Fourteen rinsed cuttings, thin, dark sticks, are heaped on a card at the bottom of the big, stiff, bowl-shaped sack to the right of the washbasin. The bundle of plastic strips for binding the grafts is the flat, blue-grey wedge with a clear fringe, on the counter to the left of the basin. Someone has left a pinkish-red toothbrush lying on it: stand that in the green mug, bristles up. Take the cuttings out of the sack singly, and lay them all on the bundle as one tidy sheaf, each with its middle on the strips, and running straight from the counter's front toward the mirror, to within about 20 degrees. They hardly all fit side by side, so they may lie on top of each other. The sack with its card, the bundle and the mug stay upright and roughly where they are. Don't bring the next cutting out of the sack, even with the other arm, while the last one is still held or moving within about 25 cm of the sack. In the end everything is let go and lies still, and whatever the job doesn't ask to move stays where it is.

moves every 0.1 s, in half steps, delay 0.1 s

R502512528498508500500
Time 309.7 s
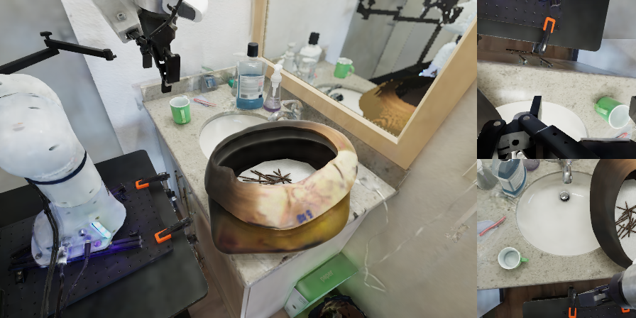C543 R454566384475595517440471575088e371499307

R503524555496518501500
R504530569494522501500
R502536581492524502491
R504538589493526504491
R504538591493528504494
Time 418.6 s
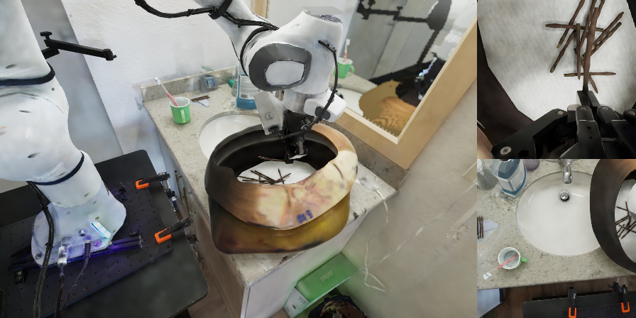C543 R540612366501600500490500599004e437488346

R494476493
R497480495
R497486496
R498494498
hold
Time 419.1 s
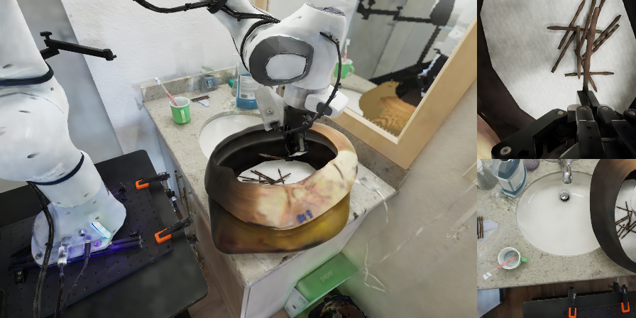C543 R539609366500600501490499599004e436487345

R500504498
R500506498
R500506498
R500506498
R500506498
R500506498
R500504498
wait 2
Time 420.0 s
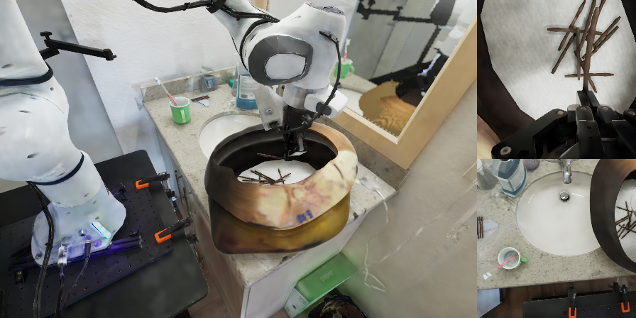C543 R539609366500600501490499599004e435487344

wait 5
R497470513500496498497
R491438526499494496497
R478418551501490494497
R462404573501490494497
R450420586501490496497
R443442589501492496497
R445466572
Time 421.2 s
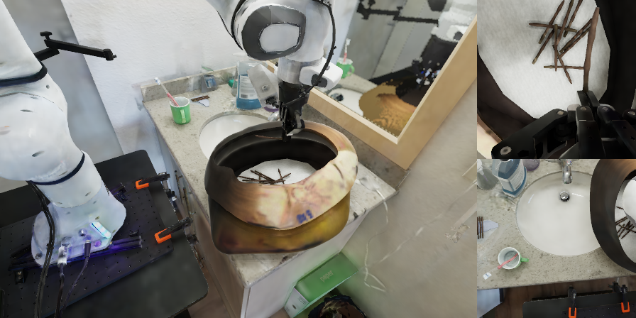C543 R536598377504600502482499598004e429485343

R445484568500498498497
R445492570500498498497
R452494563
R451496569499498496497
R452496575501498494497
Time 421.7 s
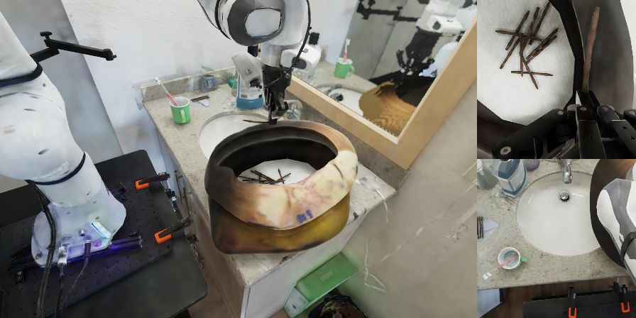C543 R528597391504600503477498597004e425484344

R456496566501498494497
R455498570501498494497
R454500573501498494497
R458500564501498494497
R457504568501498494497
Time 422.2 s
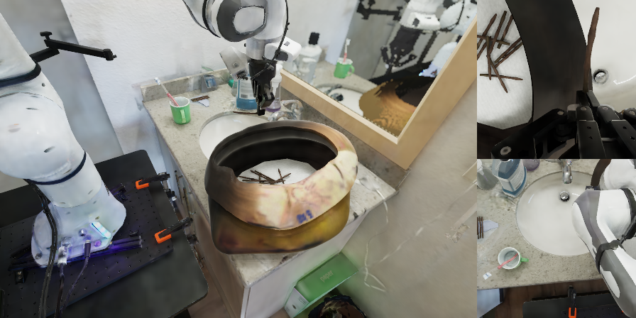C543 R521598405506600503473498596004e423484346

R456508572501498494497
R462508565501500494497
R461512571501498494497
R462518575501498494497
R467520568
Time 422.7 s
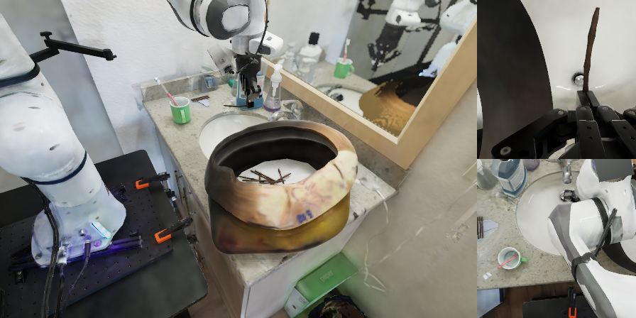C543 R514600418509599505469498595004e422484348

R464524573501500496497
R465526577501498496497
R466526574
R465526579501498496497
R466526584501498496497
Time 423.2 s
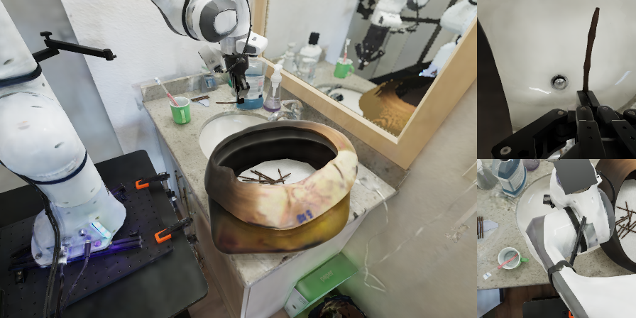C543 R506604430511599506465498594004e424485352

R465526591501498496497
R474520575
R477522578501500496497
R476522580501500496497
R471526590501498496497
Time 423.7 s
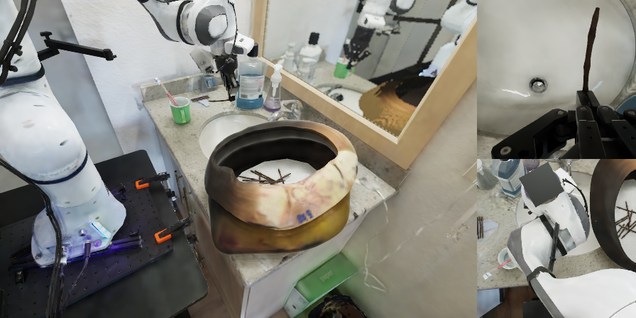C543 R499609443514599507462499592004e427486358

R475520579
R476522580502500498497
R474522585501500496497
R470526592501498496497
R475522579
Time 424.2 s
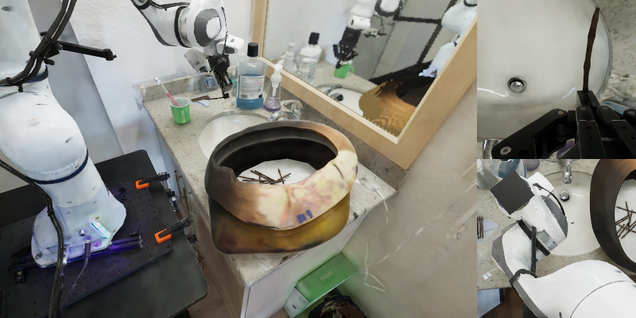C543 R493613456516598508458500591004e430489364

R474524583502500498497
R474524585504500497497
R470526594503500495497
R476522580
R472524583502500498497
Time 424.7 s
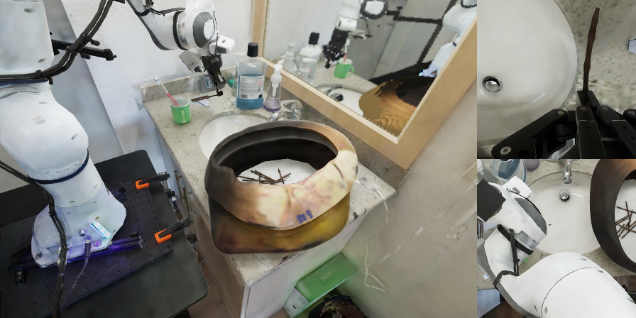C543 R487618469517598509455500589004e432493372

R473524587502498498497
R470526594501498496497
R476522580
R474526583502500498497
R476528580
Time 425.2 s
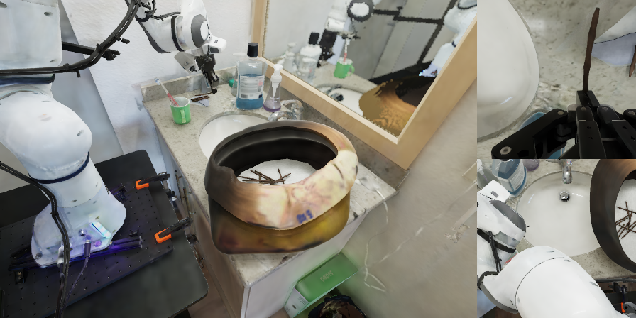C543 R480623482519598511451500587004e433498380

R477528578501500496497
R483524567
R490528551
R497532537
R504532528
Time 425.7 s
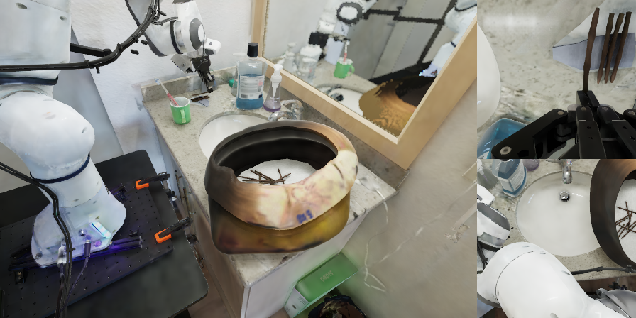C543 R475628492519597512449500586004e434503388

R503530524
R503524524
R503520524
R502516522
R502516522
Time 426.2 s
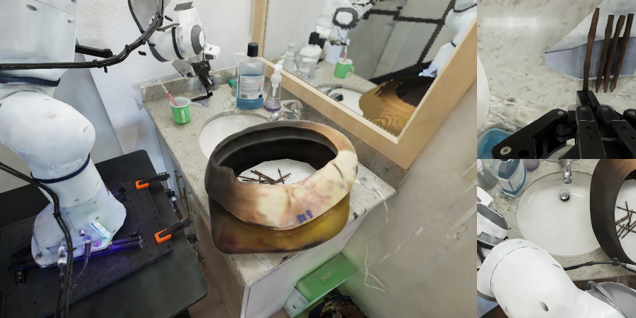C543 R475633494519598511449500586004e435507391

R502516522
R502512520
R502506518
R503502516
R503498514
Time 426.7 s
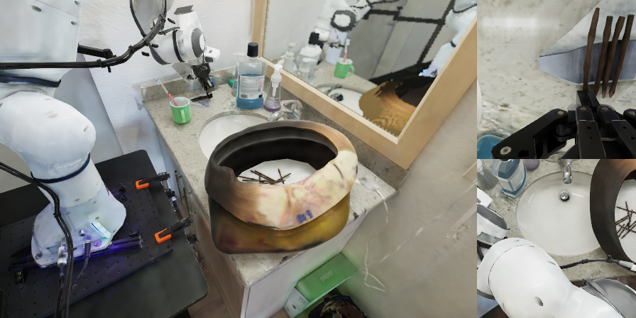C543 R474636495519598511449500586004e435509393

R505498513
R505498513
R502500512
R502500508
hold
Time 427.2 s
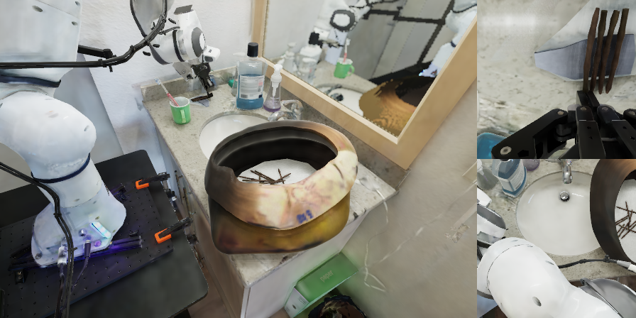C543 R475636497520597512450500587004e435509393

hold
hold
hold
hold
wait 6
R500500498500498500514
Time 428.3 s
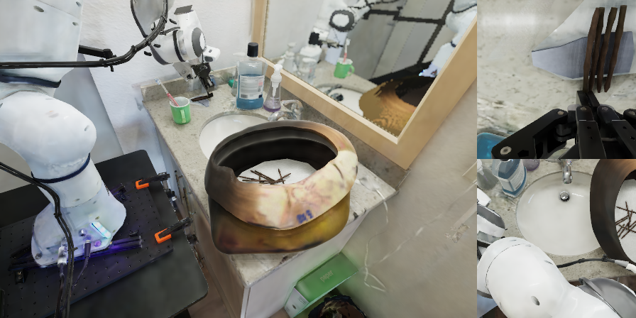C543 R475636497521597512451500587004e435510394

R500498498500498500513
R500498498500498500511
hold
hold
hold
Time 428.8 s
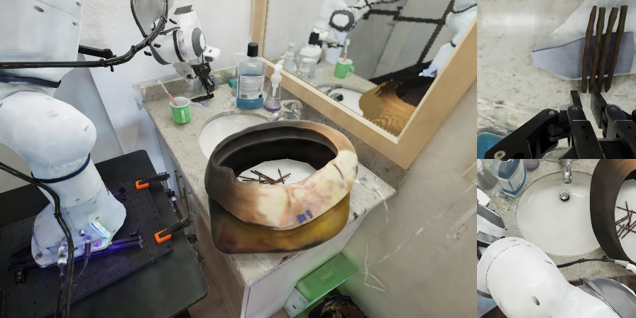C543 R475636497521597511451500587017e435509394

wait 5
R502468489
R506436480
R517426456498504502500
R522430430499506504500
R519446421498506509500
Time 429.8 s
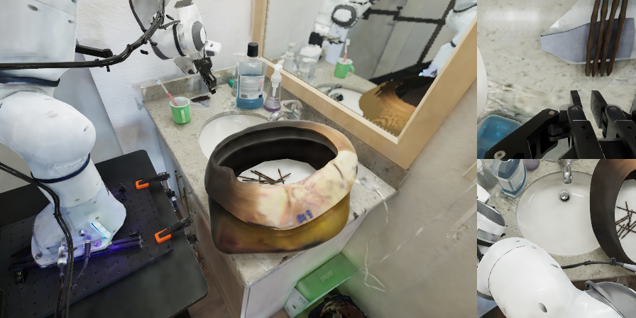C543 R478629496522597512450501587017e435506391

R517462411498506511500
R513468405498508511500
R515470403498508511500
R505476425500506508500
R505474425500506510500
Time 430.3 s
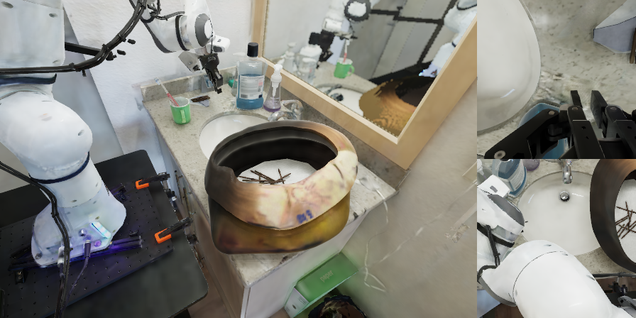C543 R485622481521597509453502588017e434499381

R507472423500506510500
R513470416500508510500
R510474431502506508500
R510472429502506508500
R511472424502508508500
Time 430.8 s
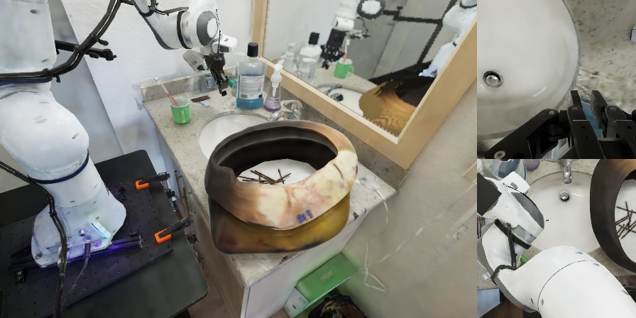C543 R491617468518598508456501590017e433494372

R516468417500508510500
R511474432502506508500
R514472430502506508500
R515470425502508508500
R520468416500508508500
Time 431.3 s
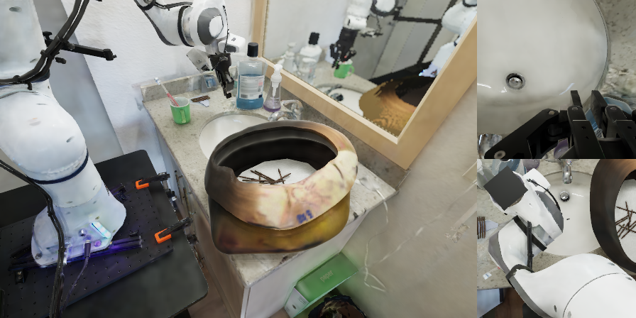C543 R496613456516598506459501591017e431490365

R515472434502508508500
R517472431502508508500
R516470429502508508500
R522468420502508508500
R516474438503506505500
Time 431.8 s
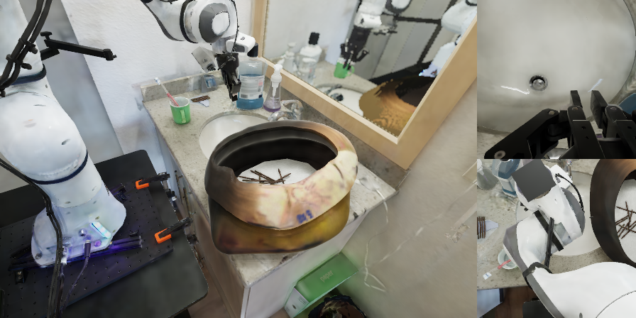C543 R502608443514599504462501593017e428487358

R515472436503506505500
R515472432504508507500
R516472429504508507500
R523468424504508507500
R524468420504508507500
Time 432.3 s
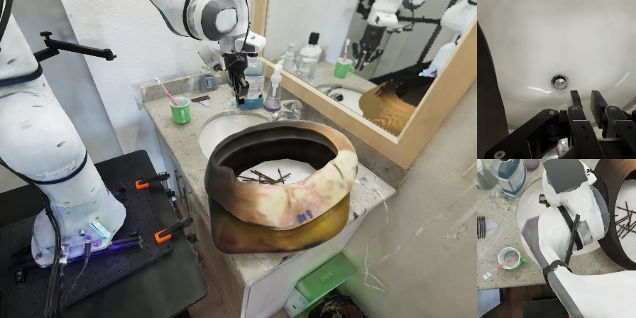C543 R508604430512599503466501594017e425485352

R519474433504508507500
R519474433504508507500
R521476431504508507500
R519480441504506507500
R521480434504508507500
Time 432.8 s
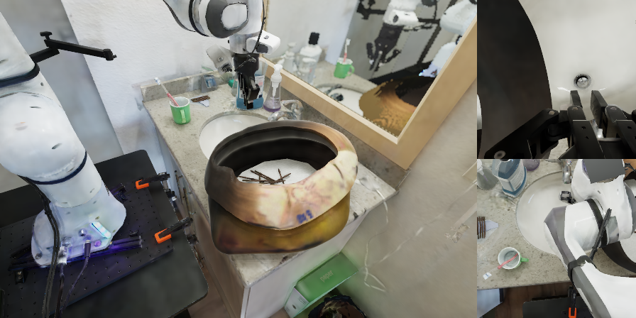C543 R514599415509600501469502595017e422484347

R523482432504508507500
R521484441506508507500
R524484438506508507500
R527484433506508507500
R523486442506506507500
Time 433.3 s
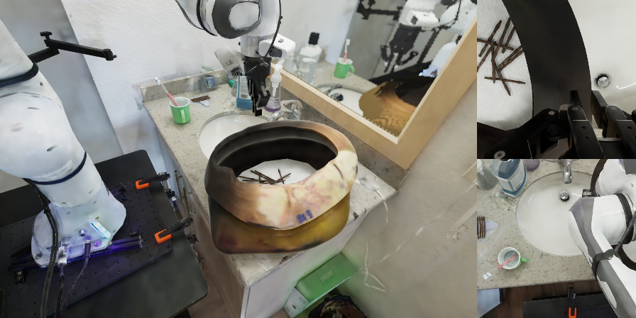C543 R520597401507600499473502596017e421483344

R526486440506508507500
R532488436506508507500
R530488447506508507500
R535494442504508507500
R537502439504508507500
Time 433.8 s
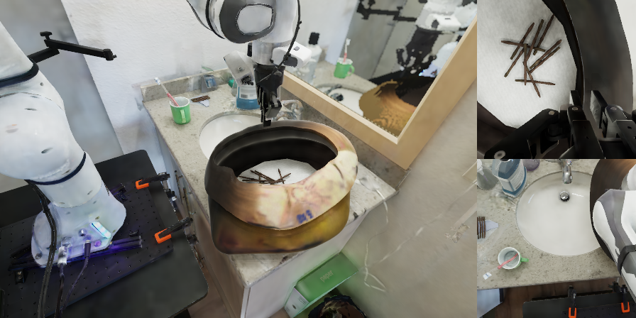C543 R524596387504600499477502597017e422483342

R535506450503508505500
R539522451505506505500
R538534458503506505500
R539540461505506505500
R536532478505504503500
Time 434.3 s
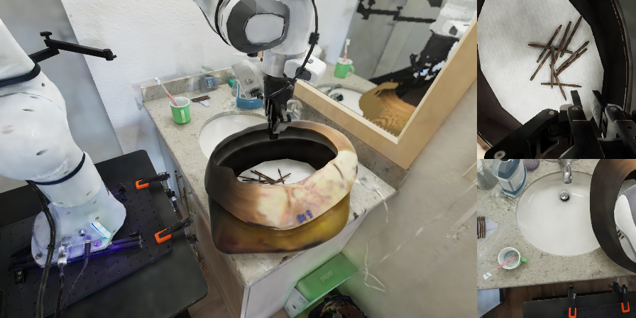C543 R528598375501600498480502598017e423484341

R536534488506504501500
R534532497506504499500
R532532498506504499500
R532530498506502499500
R530528498506502499500
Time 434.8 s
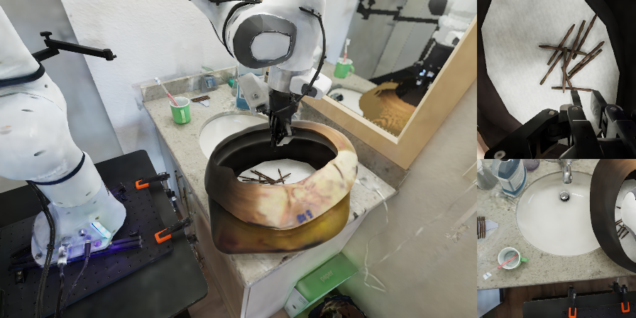C543 R530604370499600498480502598017e428484342

R528524498505504497500
R529522500505504497500
R527522501505504497500
R524522499506504499500
R523518501506502499500
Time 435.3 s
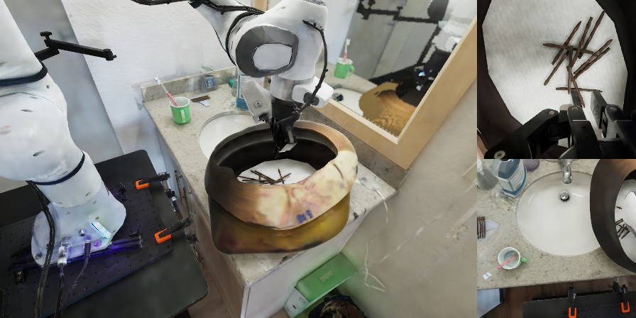C543 R532608368499600498481502598017e430485343

R521512504506502499500
R522508508505502497500
R522506508505504497500
R522504508505504497500
R520504508505504497500
